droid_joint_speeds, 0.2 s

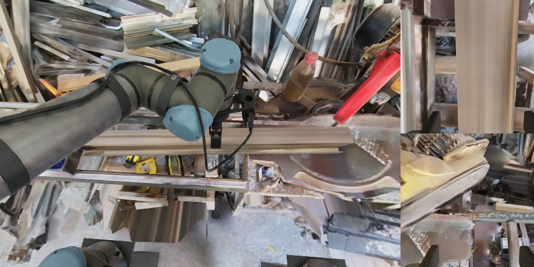R joints -129 -84 -92 -74 108 -37, 382 -682 414, 47 1 -88, 3 -100 0, 87. L joints -114 -95 -111 -64 92 63, 395 -1 148, 0 0 -100, -100 -7 0, 88. Camera 73 -5 752, 46 7 -88, 7 -100 -4

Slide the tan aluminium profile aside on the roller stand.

[0.00, 0.00, 0.00, 0.00, 0.00, 0.00, 0.00, -0.02, -0.04, -0.02, 0.06, 0.00, -0.02, 0.00]
